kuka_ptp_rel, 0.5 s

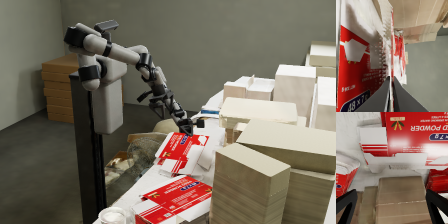R joints -109 62 -103 -110 -33 -36 -38, 365 -163 259, 29 8 -95, 3 100 9, 85. L joints -7 59 -46 -112 112 8 -22, 416 56 68, 61 -78 -12, -2 -16 99, 3. Camera 926 -1647 841, -33 88 -34, 94 35 0

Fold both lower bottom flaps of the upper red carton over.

R: PTP_REL {A1 -0.54, A2 3.09, A3 -0.46, A4 1.55, A5 -3.04, A6 -3.85, A7 2.86}
R: GRIP(86.4)
L: PTP_REL {A1 -2.23, A2 -0.93, A3 -1.01, A4 -0.43, A5 3.01, A6 0.57, A7 9.09}
L: GRIP(45.0)
